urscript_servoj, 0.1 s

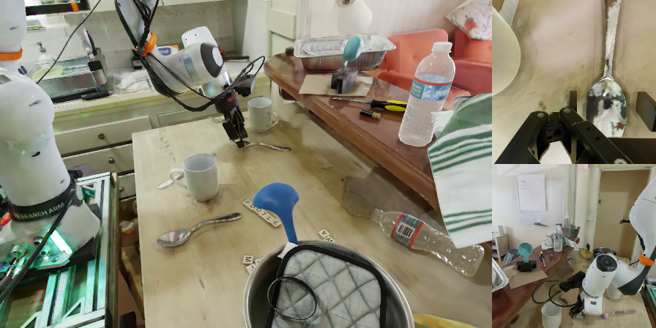R joints 36 19 -12 -136 -45 160 -87, 495 191 21, 28 -21 -94, -47 -88 6, 63. Camera 254 -590 496, 25 78 -57, 94 -33 -5
servoj([0.6242, 0.3284, -0.2140, -2.3758, -0.7768, 2.7853, -1.5234])
rq_move(73)

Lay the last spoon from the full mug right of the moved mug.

servoj([0.5913, 0.1565, -0.1467, -2.4134, -0.6577, 2.6508, -1.6509])
rq_move(72)
